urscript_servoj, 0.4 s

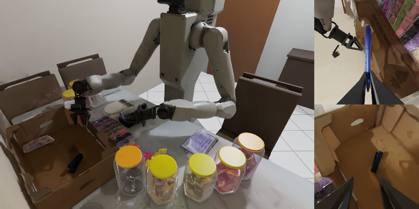R joints -31 -16 17 79 18 -44 60, 748 -118 207, 45 54 -72, 79 -61 4, 47. L joints 5 27 -18 -110 -61 -29 32, 571 57 239, 58 -75 -33, -11 32 -94, 9. Camera 1000 658 828, -62 -55 -57, -67 75 0
servoj([-0.5424, -0.2860, 0.2992, 1.3748, 0.3213, -0.7691, 1.0469]) # right
rq_move(122) # right
servoj([0.0824, 0.4765, -0.3174, -1.9271, -1.0614, -0.5045, 0.5584]) # left
rq_move(230) # left

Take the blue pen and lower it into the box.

servoj([-0.4573, -0.4144, 0.2860, 1.6353, 0.2558, -0.8101, 1.2221]) # right
rq_move(127) # right
servoj([0.2418, 0.3647, -0.3863, -1.7994, -1.0913, -0.4758, 0.5972]) # left
rq_move(255) # left
